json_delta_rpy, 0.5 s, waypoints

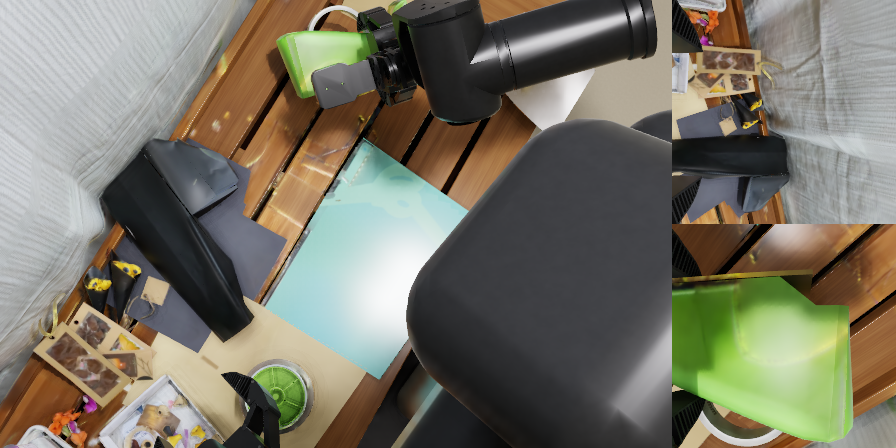R 366 -291 82, 36 -17 -92, 77 -50 40, 81. L 258 222 238, 80 -13 -59, -15 -99 1, 94. Camera 149 90 1193, 10 -14 -99, -80 -60 0

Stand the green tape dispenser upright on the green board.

{"right": {"position": {"x": -19.4, "y": 12.9, "z": 0.9}, "rotation": {"roll": -11.8, "pitch": -18.0, "yaw": 5.7}, "grip": 0.42}}
